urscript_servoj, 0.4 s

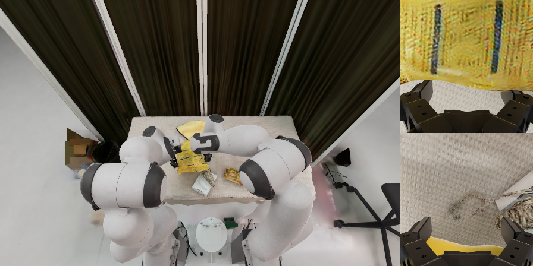R joints 27 14 3 -131 21 146 41, 455 38 107, -7 21 -98, -96 -28 1, 80. L joints 33 -3 -38 -153 -36 151 56, 422 193 113, 6 -26 -96, -96 -27 1, 80. Camera -115 26 1169, 56 2 -82, 1 -100 -2
servoj([0.4704, 0.2457, 0.0459, -2.2908, 0.3663, 2.5475, 0.7076]) # right
rq_move(16) # right
servoj([0.5697, -0.0490, -0.6603, -2.6726, -0.6305, 2.6392, 0.9794]) # left
rq_move(16) # left

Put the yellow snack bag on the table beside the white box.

servoj([0.6678, 0.2109, 0.1050, -2.3534, 0.3691, 2.6897, 1.1760]) # right
servoj([0.6381, -0.1516, -0.4996, -2.7616, -0.5585, 2.5340, 1.3500]) # left
